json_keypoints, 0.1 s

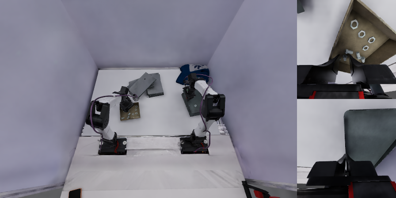R 336 -298 78, 15 3 -99, 17 -99 0, 2. L 276 228 22, 14 -19 -97, -80 -61 1, 34. Camera -167 40 969, 50 -1 -87, -1 -100 0
{"right": {"points": [318.1, -300.8, 196.3, 334.6, -286.8, 77.8, 338.2, -308.3, 77.7]}, "left": {"points": [259.4, 251.2, 138.8, 254.8, 211.4, 22.4, 298.0, 244.3, 22.1]}}

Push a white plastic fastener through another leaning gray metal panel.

{"right": {"points": [322.7, -299.0, 187.6, 332.3, -285.8, 68.3, 336.1, -305.4, 68.1]}, "left": {"points": [259.5, 251.2, 138.8, 255.2, 211.6, 22.5, 297.8, 244.0, 22.2]}}
